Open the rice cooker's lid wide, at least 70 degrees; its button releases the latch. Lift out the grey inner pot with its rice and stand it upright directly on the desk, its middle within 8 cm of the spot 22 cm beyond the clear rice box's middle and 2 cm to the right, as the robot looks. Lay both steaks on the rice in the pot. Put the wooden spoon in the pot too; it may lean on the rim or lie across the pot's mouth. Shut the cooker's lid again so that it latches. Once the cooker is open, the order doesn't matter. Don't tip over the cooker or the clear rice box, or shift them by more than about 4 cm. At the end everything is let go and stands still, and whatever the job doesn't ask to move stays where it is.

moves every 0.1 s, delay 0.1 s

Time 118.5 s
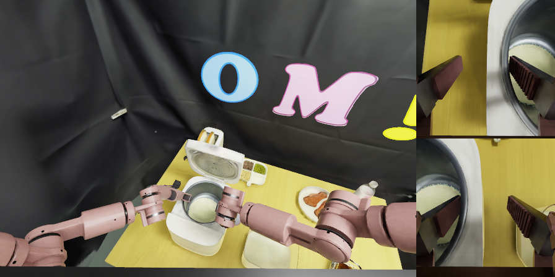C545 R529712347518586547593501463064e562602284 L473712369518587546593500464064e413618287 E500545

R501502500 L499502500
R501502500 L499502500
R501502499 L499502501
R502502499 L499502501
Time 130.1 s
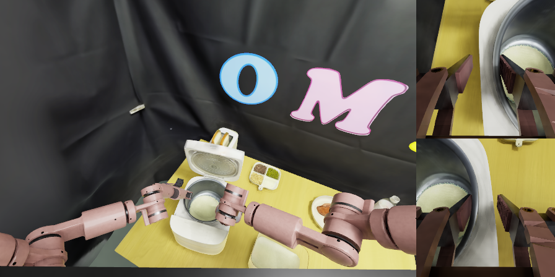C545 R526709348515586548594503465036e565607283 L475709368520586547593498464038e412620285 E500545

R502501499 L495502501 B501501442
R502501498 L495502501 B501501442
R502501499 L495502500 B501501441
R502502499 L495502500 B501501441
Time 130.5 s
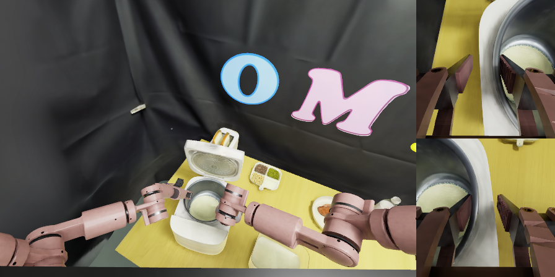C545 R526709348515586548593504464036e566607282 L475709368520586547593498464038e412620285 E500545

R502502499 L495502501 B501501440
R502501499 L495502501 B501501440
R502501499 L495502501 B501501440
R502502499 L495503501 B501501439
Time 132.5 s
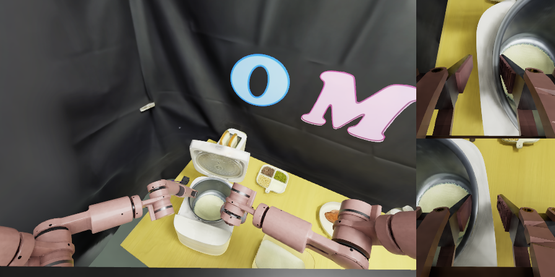C545 R531706346517586547591504459036e572612281 L481707369522587545591499459038e416617288 E500545

R508491497500501499500 L506492502 B501501413
R500500500500500500500 L500500500 B500500500
R500500500500500500500 L500500500
R504491502 L501498500
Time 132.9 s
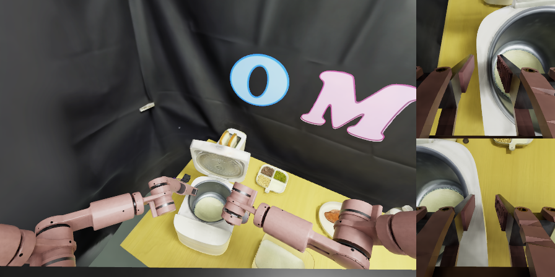C545 R535705345521586546590501457030e573612281 L482705370521587545590500457033e417616289 E500545

R497502501 B500500505
R497503501
hold
hold
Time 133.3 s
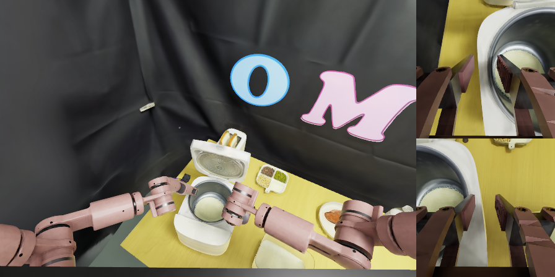C545 R534705344520587546591501457030e573613281 L482704370521587545591500458033e417616289 E500545

hold
hold
R500495500500500500505 L500496500500500500514
R500491500500500500505 L500492500500500500505
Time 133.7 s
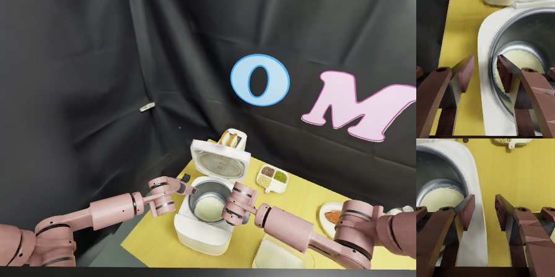C545 R534704344520587546590502457031e573613281 L482704370521587545591500458035e417616289 E500545

R500491500500500500508 L501492500500500500506
R500491500500500500506 L500492500
R500491500500500500509 L500491500500500500509
R500490500500500500507 L500491500500500500508
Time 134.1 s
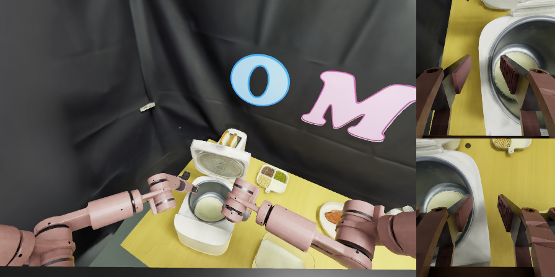C545 R533699345520586546590502457039e574613281 L482700370521587545591500458043e416616289 E500545

R500494500500500500509 L501496500500500500505
R500497500500500500506
hold
R500498500
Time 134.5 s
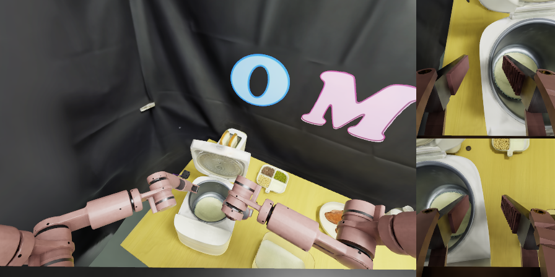C545 R533697345520586546590502457048e575613281 L481699370521587545591500458049e416616289 E500545

R500498500 Le496500504
R500498500 Le496500504
hold
R500498500
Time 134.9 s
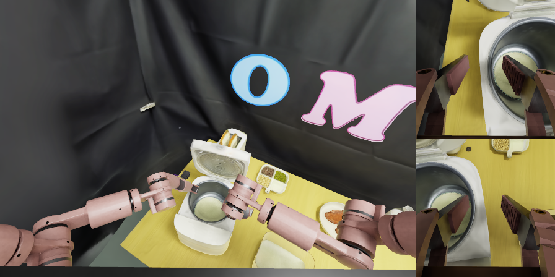C545 R533696345520586546590502457048e575613281 L482699370521587545591500458049e415616290 E500545

R500498500
hold
hold
hold
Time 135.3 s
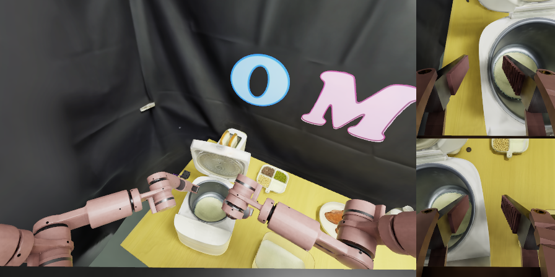C545 R533695345520586546590502457048e575613281 L482699370521587545591500458049e415616290 E500545

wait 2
B500500495
B500500489
B500500484
B500500482
B500500481
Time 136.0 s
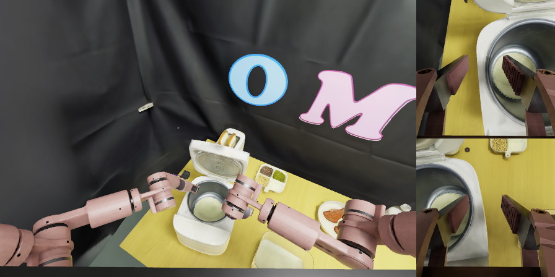C545 R534695345520586546590502456048e575613281 L482699370521587545590500457049e415616290 E500545

B500500480
B500500480
B500500480
B500500480
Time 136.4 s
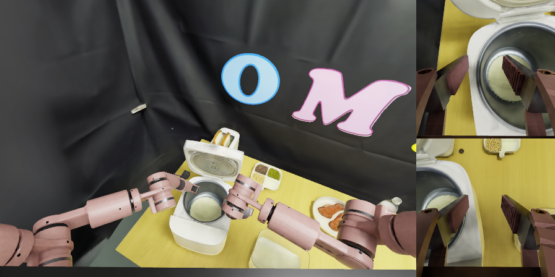C545 R534695345520586546590502456048e575613281 L482699370521587545590500457049e415616290 E500545

B500500479
B500500480
B500500485
B500500491
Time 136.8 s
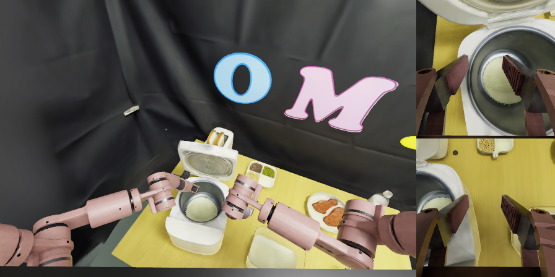C545 R534695345520586546590502456048e575613281 L482699370521587545590500457049e415616290 E500545

hold
hold
hold
hold
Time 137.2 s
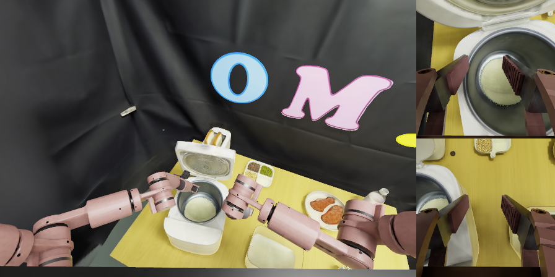C545 R533695345520586546590502457048e575613281 L482699370521587545591500458049e415616290 E500545

L495501498500499500500
L489502495500497500500
L487503494500497500500
L487504493500497500500
L487504493500497500500
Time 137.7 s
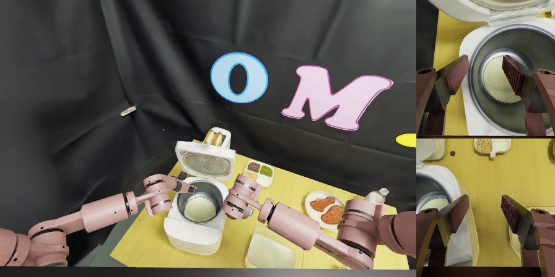C545 R533695345520586546590502457048e575613281 L478699368519587546592500461049e412618287 E500545

L488504493500497500500
L487503494500497500500
L487503494500497500500
L488506494500497500500
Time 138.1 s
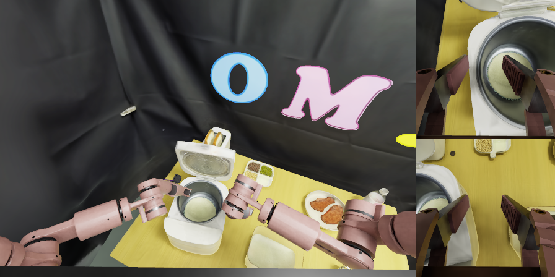C545 R533695345520586546590502457048e575613281 L472700366517586547594500466049e409621283 E500545

L490509494500497500500
L493511496
L495513498
L497514499
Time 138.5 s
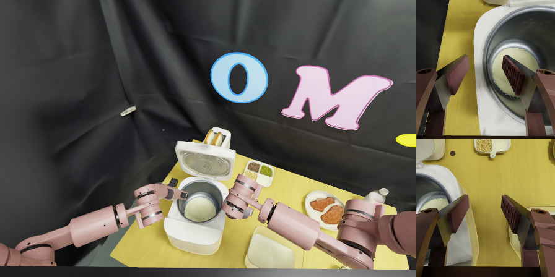C545 R533695345520586546590502457048e575613281 L469703364516586548595500468049e407622281 E500545

L499514499
L500514499
L500514500
L503509499
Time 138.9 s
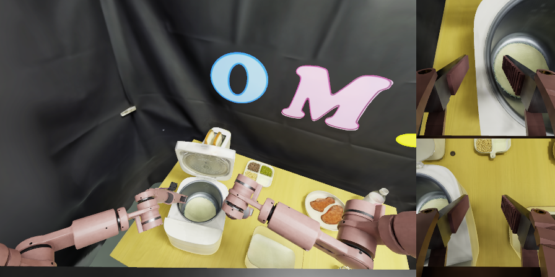C545 R533695345520586546590502457048e575613281 L468710363515587547595500469049e408622281 E500545

L507504499
L509502499
L510501499
L510500500
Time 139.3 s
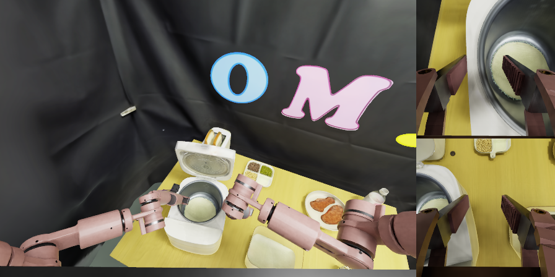C545 R533695345520586546590502457048e575613281 L470712363515587548595501469049e411622281 E500545

L511499502500502500500
L512500501
L513499501500503500500
L513499501
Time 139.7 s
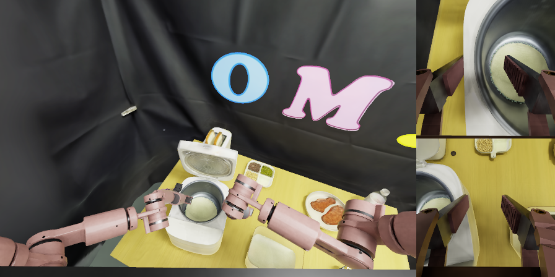C545 R533695345520586546590502457048e575613281 L473712364515587547595501468053e414620283 E500545

L513500501500502500500
L513500501500503500500
L514499501500503499507
L514499500
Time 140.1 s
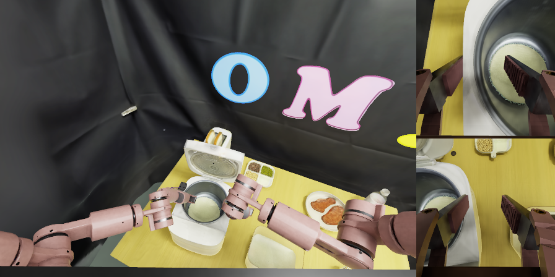C545 R533695345520586546590502457048e575613281 L477712365516587547594502465053e417618286 E500545

L512500500500502500500
L509500500
L508500500
L509500500500501499500e501496508
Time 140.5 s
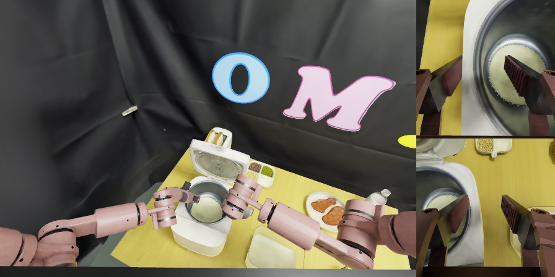C545 R533695345520586546590502457048e575613281 L481712365517587547593502463054e420616287 E500545

L509500500e500496508 B500500494
L508500500500502500500 B500500492
L500500500500500500500 B500500500
L500500500500500500500 B500500500
